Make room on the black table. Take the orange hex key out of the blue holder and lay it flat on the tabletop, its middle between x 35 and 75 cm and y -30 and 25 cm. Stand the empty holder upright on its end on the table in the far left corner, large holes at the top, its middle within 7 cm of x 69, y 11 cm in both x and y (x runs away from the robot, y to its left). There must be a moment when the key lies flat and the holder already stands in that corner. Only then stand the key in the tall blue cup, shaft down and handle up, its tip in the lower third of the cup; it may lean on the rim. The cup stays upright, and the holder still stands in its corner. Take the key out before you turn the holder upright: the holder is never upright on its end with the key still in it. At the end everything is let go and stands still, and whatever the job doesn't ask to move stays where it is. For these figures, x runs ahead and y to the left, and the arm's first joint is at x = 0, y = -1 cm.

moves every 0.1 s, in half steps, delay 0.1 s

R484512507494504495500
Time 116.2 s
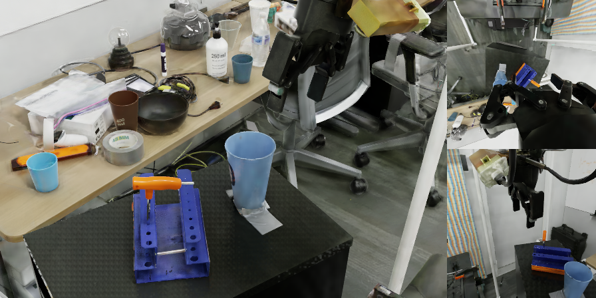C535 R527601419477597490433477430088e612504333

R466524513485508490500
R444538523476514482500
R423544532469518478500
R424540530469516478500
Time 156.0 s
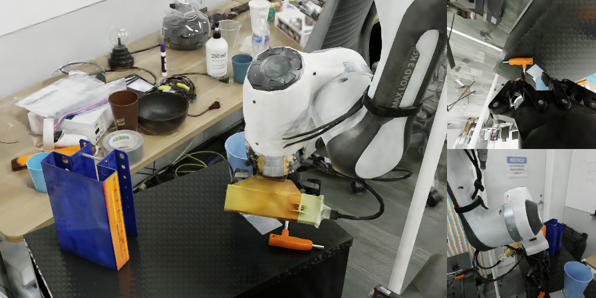C535 R527664439507594532403500524049e571509380

R517494496511498496500
R518494497512498495500
R520494498514498493500
R518492500512498495500
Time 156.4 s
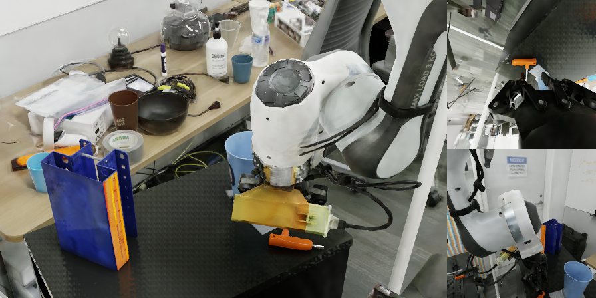C535 R530665438508593536403499523049e571509380

R512490502510498495500
R507490504507498495500
R505488504505498497500
R503488503505498497500
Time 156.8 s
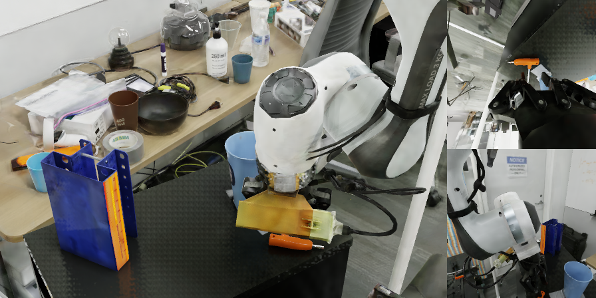C535 R531665438508592538403499523049e571509380

R503488503505498497500
R504490501
R503492500
R503496500
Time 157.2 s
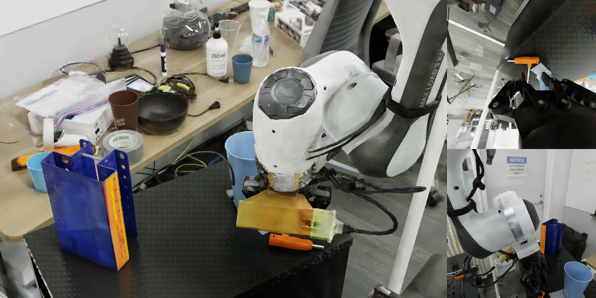C535 R531664438509591540402500522049e571509379

hold
hold
hold
hold
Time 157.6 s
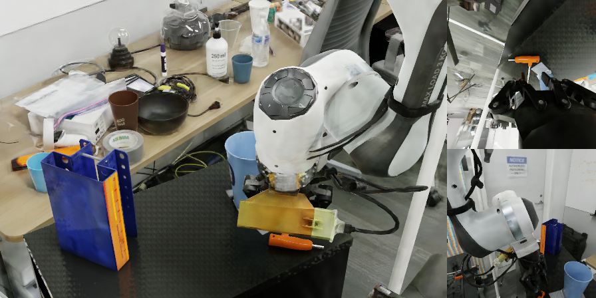C535 R532664438509591541402500522049e571508378

hold
R498522512
R495542522
R494558532497502500500
R490572536
R491574532
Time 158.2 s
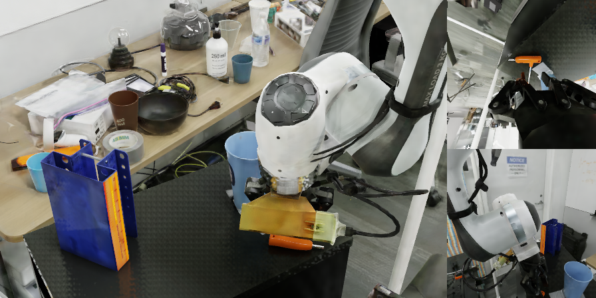C535 R532666440510590542402500522049e570510381

R495574525
R496566517
R495558515
R494542513
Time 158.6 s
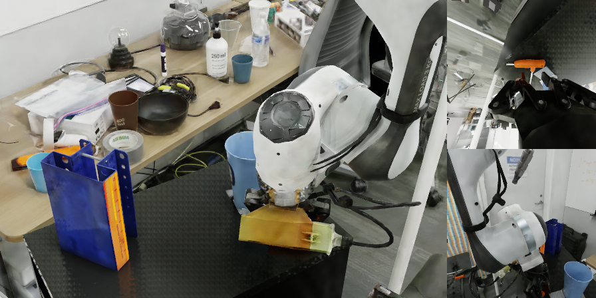C535 R533674442510590541402501522049e566515387

R494530510
R494520510
R495516509
R496514507
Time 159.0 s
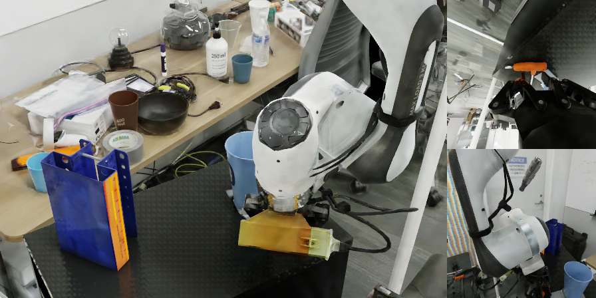C535 R532677443510591541403501522049e565517390

R495514506
R496514505497502503460
R494512500497500503460
R491508498497500503460
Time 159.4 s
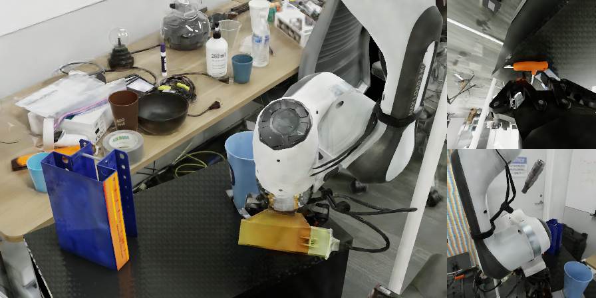C535 R533678444510591541403501523040e564518391

R493504496499500502465
R493500496499500502475
R497498497499500502485
R500496497499500502489
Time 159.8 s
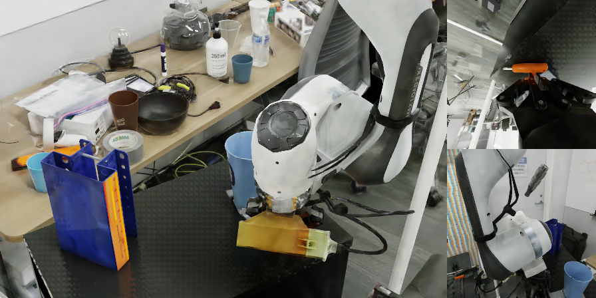C535 R532679444510591541403500523011e564519392

R500496497499500502489
R500496497499500502489
R500496497
R501498498
R503498497
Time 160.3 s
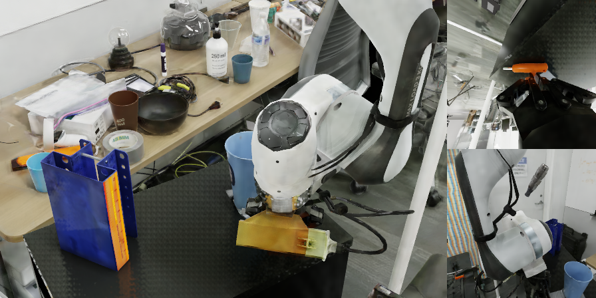C535 R532679444509591540403500523011e564519392

R503498497
R503464497
R501432498
R504386501
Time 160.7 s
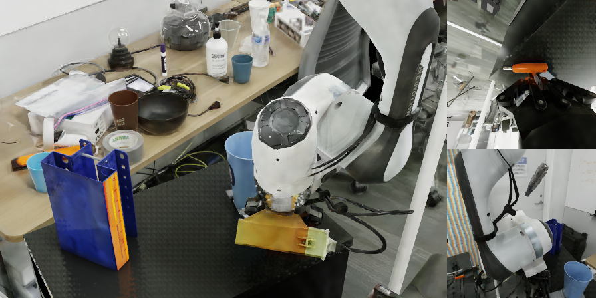C535 R531678444508592539403499523011e565518391

R509350502
R513328500
R517320496504496495490
R519322490502496494490
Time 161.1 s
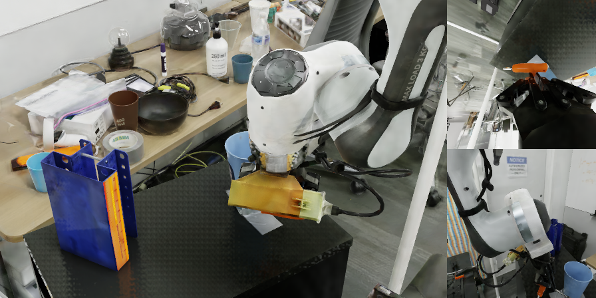C535 R529663446508592539403498524011e571510382

R523328488502496491490
R526332488501498490490
R526338488501498490490
R522340487499498489490
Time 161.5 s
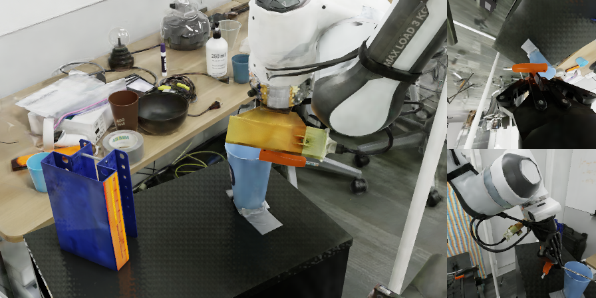C535 R527634449506591541403495524011e582501358

R515344486498498490490
R506356487483500496490e570500431
R501366493467500501490e556502469
R495388496454502508490
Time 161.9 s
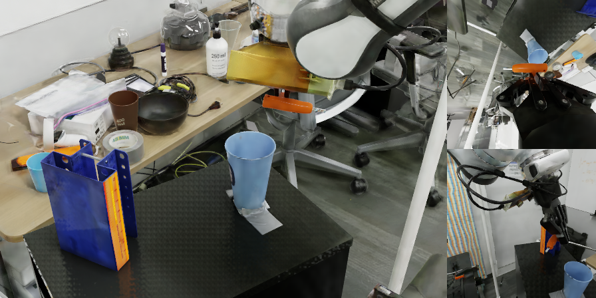C535 R528613450507591542403496524011e591500343

R489408501446502511490
R482436503441502513490
R473454504439500513490
R468480507439500513490
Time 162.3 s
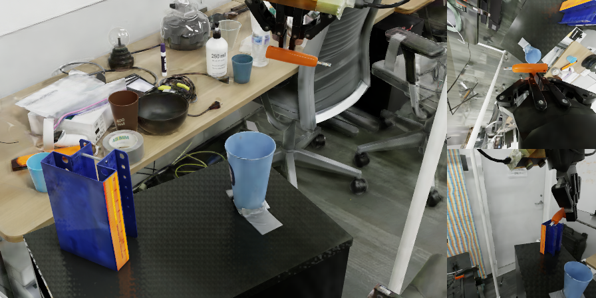C535 R528594452499598520405493530011e595500344

R462496510439498513490
R460516513437498515490
R458526512437498515490
R457540513436498516490
